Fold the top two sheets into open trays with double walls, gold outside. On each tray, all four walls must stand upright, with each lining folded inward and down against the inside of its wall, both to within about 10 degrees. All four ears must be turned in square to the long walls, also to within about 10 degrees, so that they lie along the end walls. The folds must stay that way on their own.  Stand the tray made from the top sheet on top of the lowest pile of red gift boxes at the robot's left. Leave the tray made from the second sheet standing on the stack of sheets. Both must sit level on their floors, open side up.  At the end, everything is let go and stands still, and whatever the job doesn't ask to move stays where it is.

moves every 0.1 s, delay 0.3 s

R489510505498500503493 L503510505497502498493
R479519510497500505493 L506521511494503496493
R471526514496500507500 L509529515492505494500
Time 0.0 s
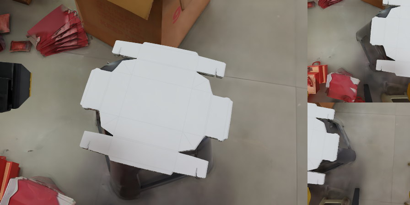C570 R572598282502588547600502491093 L439599295503589545599502489093

R470526518497502508493 L511533519491506493493
R471525520497503508493 L512530520493507492493
R471525521497504508500 L513528520494507492500
R471526521497504508493 L514528520494507492493
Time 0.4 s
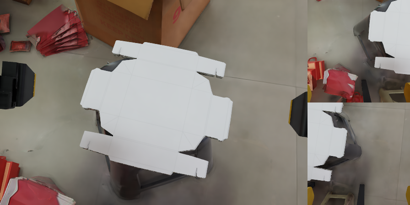C570 R564606284496591541600508494083 L439607298507593536599498487083

R470526521497504508493 L514529520494508492493
R469525521496504508500 L515530519494508491500
R467525521496504508492 L517531519494508491492
R466526521495504508493 L517531518494508490492
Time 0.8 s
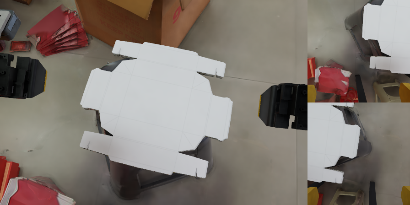C570 R555615289490593535599514492073 L441616303513595527598490485073

R466527519495504508500 L517530518494508490500
R466527519495503508493 L517531517493507490493
R465528518494503508493 L518531517492507490493
R464527518494503508500 L518530517493507490500
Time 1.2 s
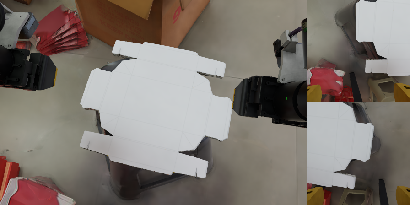C570 R546624295486595530598518489066 L444626309521596518597482482066

R463528517493503508493 L518528517493507490493
R463527517493503508493 L517525519494507489493
R463525517493503507500 L517522520495506489500
R463523519493503507493 L518523520495506489493
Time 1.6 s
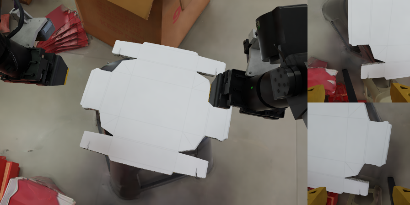C570 R536634300482596523597521487057 L447638313529596506594473481056

R462520520494503507493 L518523519495506489493
R464517520495503507500 L518521517495505489500
R472511515496503506500 L515514513497505491500
R475509512496502505493 L514510510497504492493
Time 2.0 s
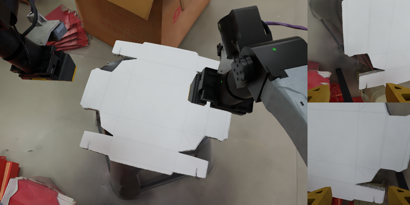C570 R527644304480597514596523483047 L450647318536593498592465481046

R478507511497502504493 L514508509497504492493
R478507510497502504500 L514508508497504492500
R479507508496501504500 L514509505496504492500
R482506506496501504500 L513507502496503493500
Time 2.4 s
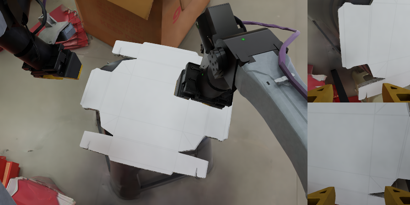C570 R521649308478597510595524480040 L451653323540591494589460481040

R484504505497501504500 L512504502496503494500
R486503503497501503500 L512503501496503494500
R485503504497500503500 L511503501496503494500
R485503505497500503500 L511504498495503494500
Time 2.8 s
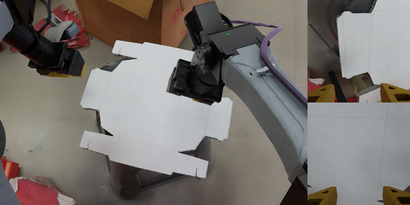C570 R517652311477597508595524478040 L453657325543590492588457481040

R486504503497500503500 L511504497495503494500
R489502501497500503500 L511502495495503494500
R491500500497500503500 L510499494495503495500
R492499501498500503500 L510498494496502495500
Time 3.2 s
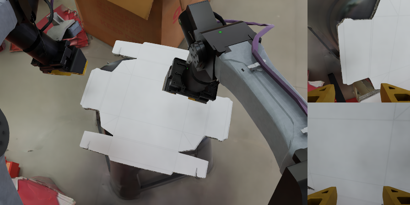C570 R515654312477597507594524478040 L453658327544590491587455481040

R492499500498500503500 L510497493496502495500
R493499499498500502500 L510498492495502495500
R493499499498500502500 L509498492495502495500
R494500499 L508498492495502496500
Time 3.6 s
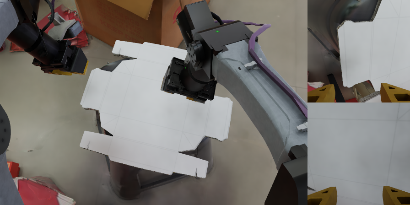C570 R514654312476597507594525477040 L453659327544589491587455480040

R496500498 L505499493496502497500
R498500498 L503498495497501498500
L501499497
hold
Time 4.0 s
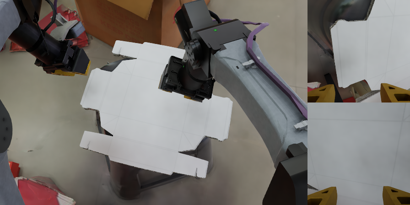C570 R513654313474596507594526477040 L455659326547587488585451480040

hold
R501501498
R501501498
hold
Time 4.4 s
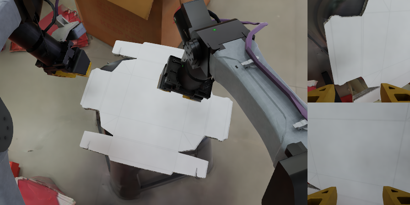C570 R512654313474596507594527477040 L456658325548587486584450481040

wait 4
R487506502500500503489 L498504501500500496500
R473511505501500506489 L497507501499500492500
R468513506502500508494 L496507501498500490500
R461513510503501510490 L495507501498500488500
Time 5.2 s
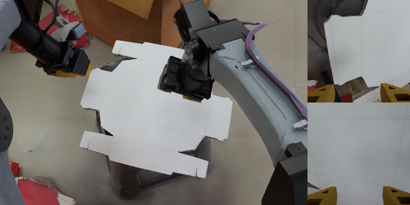C570 R512654312474596506594527477035 L456658325549586486584450480040

R459512515505502512490 L494504501498499487500
R464512515505502511494 L496502500498499488500
R461513516505502512489 L497502499498500487500
R458512516506502512490 L497503498498500485500
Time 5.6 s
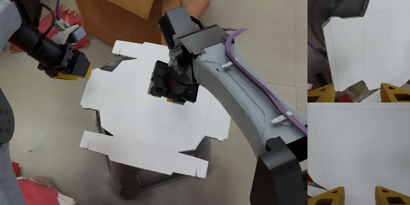C570 R502659312468595504592532477020 L455662326557581484579441482040

R462510516505501512495 L497502498498500486500
R458510516506501512490 L496502497497499486500
R458509517506501513490 L497501498497499486500
R460505519507502513500 L498500498497500486500
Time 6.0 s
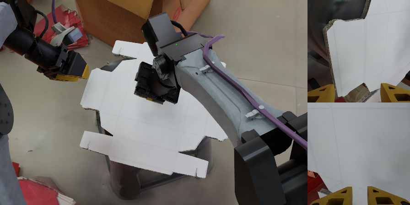C570 R491664314461592505589539477010 L454665326566573482571432483040

R468505518507501511500 L499504497497500487500
R477506517506501508500 L500507495497500487500
R485507516506501506500 L503508494497499490500
R490507514505501505500 L504508495498499493500
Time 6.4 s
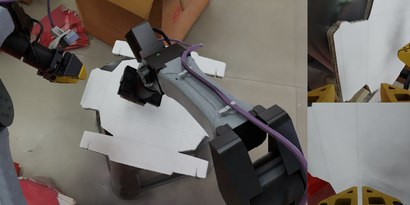C570 R482670315454589506586546477000 L453668327573565480563424484040

R492504512505500505500 L504505496499499496500
R493505510505500504500 L505504496499499497500
R494507508504500504500 L505505495498499498500
R495510507503500503500 L505505496
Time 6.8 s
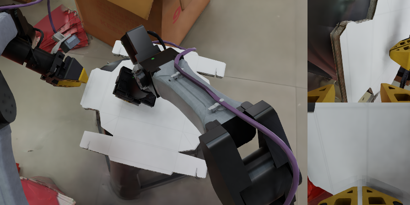C570 R480673317453588508585548477000 L454671326577560479558420485040

R496511505503500503500 L504504498
R497511504502500502500 L506504498
R497511503502500502500 L508503498
R498510503 L508502498
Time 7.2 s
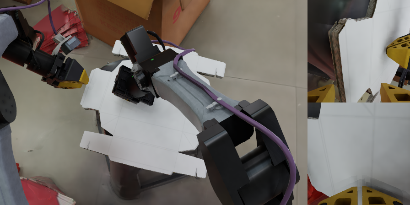C570 R479674318452587510584549478000 L454672325578559478557419487040

R498510502 L506500500
R499510502 L503498501
R499510502 L502498501
R499510501 L502498501
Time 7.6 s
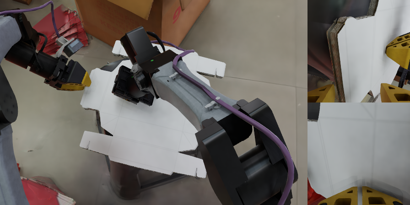C570 R478674319451587510584550478000 L456673325578558478557419486040

R499510501 L502498500
R500510501 L501497500
R501510500 L501496501
R502510499 L500494503
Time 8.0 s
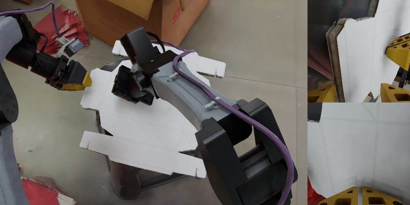C570 R478674319450586511583551479000 L456674324579558478556418487040

R503509499 L500493503
R503509499 L500493502
R503509498 L500493502
R503509498 L500494501
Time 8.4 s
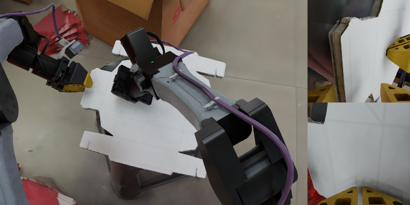C570 R477675320449585512582553479000 L456674324579557478556418489040

R503509498 L500496501
R504509498
R504509498
R504509498 L501501499
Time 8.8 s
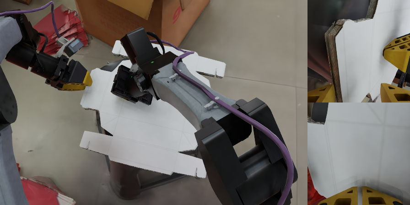C570 R477675320449585512582553479000 L456672325579558480557419487040

R504509498 L502501499
R504509498 L502501499
R504509498 L502501499
R504509498
R504509498
R504509498
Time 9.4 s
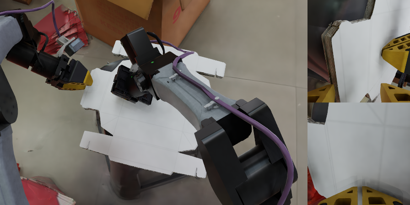C570 R477675320448585512582553479000 L457672325579558479557419487040

R504509498
R504509498
R504509498
R504509498 L500500500
R504509498 L502500500
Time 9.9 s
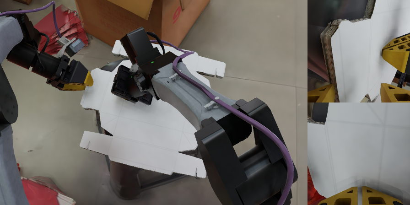C570 R477675320448585512582553479000 L457673324579558479557419488040

R504509498
R504509498
R504509498
R504509498
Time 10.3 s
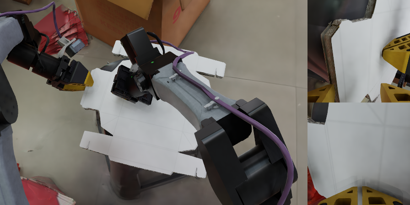C570 R477675320448585512582553479000 L457673324579558479557419488040

R504509498
R504509498
R504509498
R504509498
R504509498 L500499500
R504509498 L499498500
R504509498 L499497500
R504509498 L499495500
R504509498 L499494500
R504509498 L499492500
R504509498 L500492500
R504509498 L500492499
R504509498 L502491499
R504509498 L503490498
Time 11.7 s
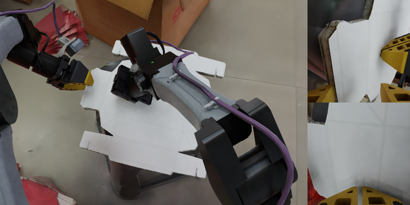C570 R477675320448585512582553479000 L457672325579558480557419487040

R504509498 L505489498
R504509498 L507490497
R504509498 L507493496
R504509498 L506496496
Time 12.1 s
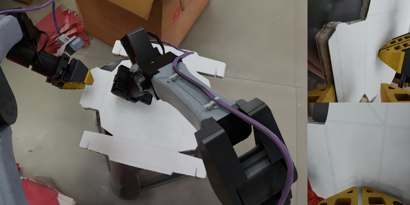C570 R477675320448585512582553480000 L457670325578559480557419486040

R504509498 L505498496497499498500
R504509498 L504498497497499498500
R504509498 L503498497497499498500
R504509498 L502498498
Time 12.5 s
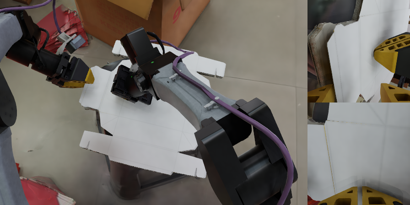C570 R477674320448585512582553480000 L458669325578559481558420485040

R504509498 L502498498
R504509497 L502498498
R504509497 L501498498
R504510498 L501498498
R504509498 L501498498
R504510497 L501498498
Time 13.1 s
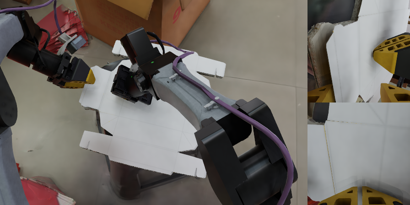C570 R477674320448585512582553480000 L459669325578559480557419486040

R505510497 L501499498
R505509498 L500500498
R504510497 L500500498
R504510497 L499501498
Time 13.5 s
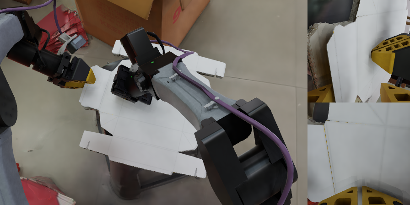C570 R477674320448585512582553480000 L459669325579558481556418487040

R505510497 L499501498
R505510497 L499501498
R504510497 L499501498
R505510497 L499501498
R505510497 L499502499
R505510497 L499502499
R505510497 L499502499
R505510497 L499502499
R504510497 L499502499
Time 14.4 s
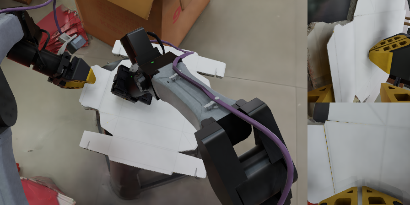C570 R477674320448585512582553480000 L459668324580557480556418488040

R505510497 L501501499
R505509497 L504500498
R505510497 L506500498500501502486
R505510497 L507500497501501503485
R505510497 L507501499503500510480
R505510497 L505502502506500516487
R505510497499501497500 L503502508510500522488
R505510497499501497500 L502502510511500524494
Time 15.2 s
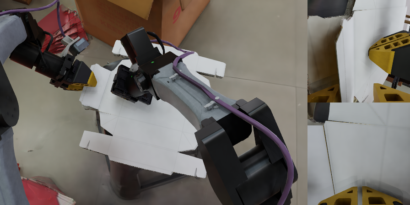C570 R477674320448584512582554480000 L462669321579557477557418491020

R510500496499501497500 L503502510511499525500
R515489495499500497500 L504501510510498525500
R529488491498500493500 L504501511510498523500
R543488488497500490500 L503502511509498521500
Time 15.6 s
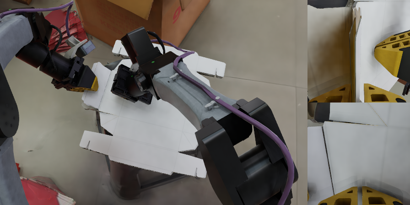C570 R477674320447584512582554480000 L463669320564574479573433484008

R553487485497500487500 L500504513509498520500
R560486485497500485500 L497504517511497520500
R563484486498500483500 L494502521514497520500
R563482487498500483500 L493501523515497520500
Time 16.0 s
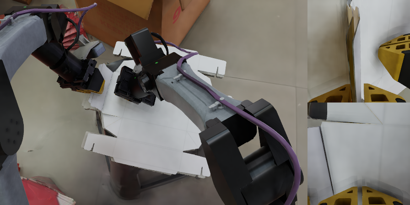C570 R482674318449586510583552479000 L467668317547585478584449481007

R563482486499499483500 L493501525516497520500
R563480486499499483500 L494501526516498521500
R563479486499499483500 L494501525517498521500
R562478487500498483500 L495501526517498520500
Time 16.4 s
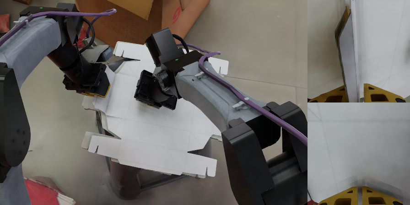C570 R497674314459591506588541476000 L468668316532593479591464479007

R561477487500498483500 L494502526517498520500
R560475487500497484500 L494503526516498521500
R559474487500497484500 L493503526516498522500
R558473487501497485500 L494504526517499522500
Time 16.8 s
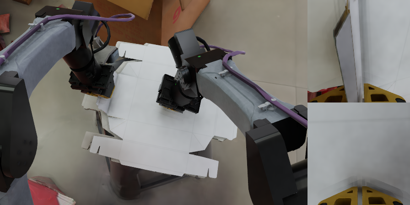C570 R512674310472596503592528474000 L470668315517597483595480477007

R555473487501497485500 L494504526516499521500
R543474489501497488500 L491503526515498517500
R537475491501497489500 L489503526515497515500
R534476491501497490500 L489503527514497513500
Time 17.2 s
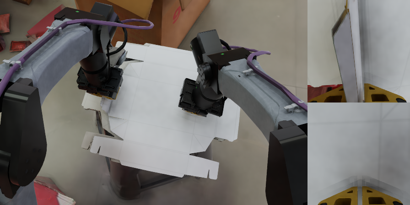C570 R527673307483599500595516474000 L472668315500599488596497474008

R533476491501497491500 L489503527514498513500
R531475492502498491500 L489503526514498512500
R528474493502498492500 L490504526513498511500
R524475493502498493500 L491504526513498510500
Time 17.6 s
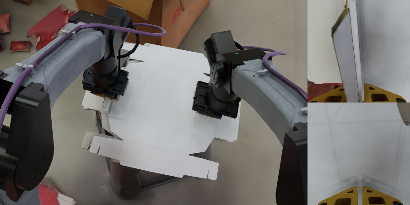C570 R535673305490600498596509475000 L472668315491599491596507474008

R522475493502498494500 L492504525512498509500
R522476493501498494500 L492504525512498509500
R521476493501499494500 L492505525512498509500
R521476493501499494500 L492505525511498509500
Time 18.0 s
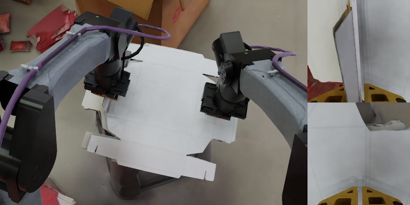C570 R539672305494600498597505475000 L471668315485599493596513473008

R518476494502499494500 L493505525511498507500
R515476494502499495500 L492505525510498506500
R513476495502498496500 L492505524510498506500
R512476495502498496500 L493505524510498505500
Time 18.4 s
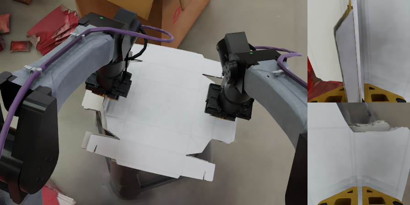C570 R542672304496600497597503475000 L471668315482598495595516473008

R512476495502499496500 L494506524510498504500
R512476495502499496500 L496505522509499503500
R510479496502499497500 L499503520508499502500
R507486497 L500503516507499501500
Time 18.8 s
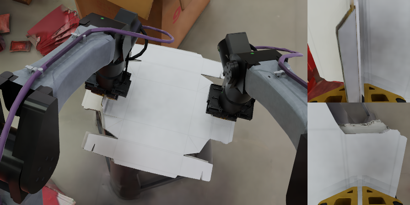C570 R543671304497600497597502476000 L470668316478598496595520474008

R504494498 L502502512505499499500
L503501509504500498500
L503501504
L503501501
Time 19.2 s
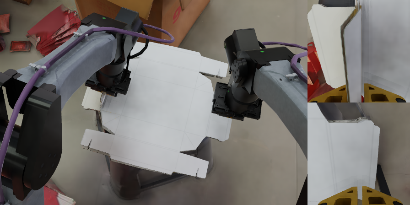C570 R545666303500600499597500477000 L469669320475597501594524475007

R499500502 L502501499
R499500502 L502501497
R499500502 L501501495
R499500502 L501501495
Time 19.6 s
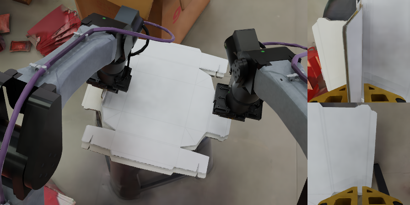C570 R545666302500600498597499477000 L470669322476597505594524476007

R499500502 L501501495
R499500502 L501501495
R499500502 L501501495
R499500502 L501501495
R499500502 L500500496
R499500502 L500500496
L500500497
L500500497
L499500497
L499500497499500501492
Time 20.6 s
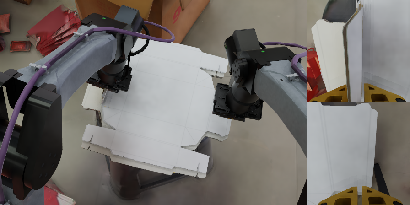C570 R545666302500600498597499477000 L470669322477597504594524476007

L499500498499500501492
L498500498499500501495
L498499498499500501495
L498499498499500501495
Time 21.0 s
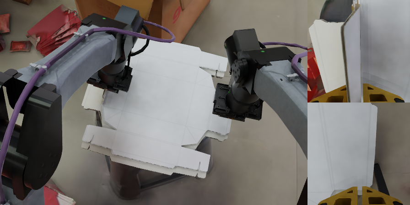C570 R545666302500600498597499477000 L470670322478597504594523476005

L498500498
L499500498
L499499498
L499500498
L499500498
L499500498
L499499498
L499499498
L499499498
L499499499
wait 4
R496503501 L499498499
R492506501 L499497499
R488509502 L497496497
R486512502 L496496496
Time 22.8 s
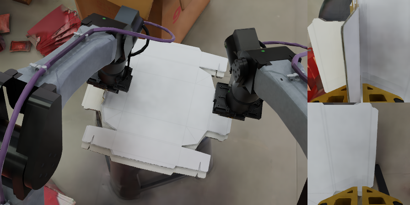C570 R545666303500600499597500477000 L470670321478597503594522476005

R483514502 L493496493
R483513502 L491496491
R484512502 L490497489
R486510502 L491497492
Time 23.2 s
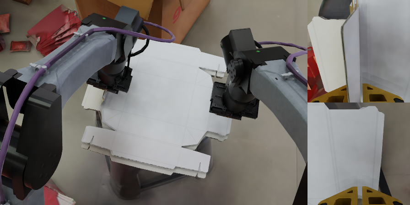C570 R543668304500600500597500477000 L470669321478597503594523476005

R488510502 L492497494
R489509501 L494498497
R490509501 L494498497
R489509500 L495498498
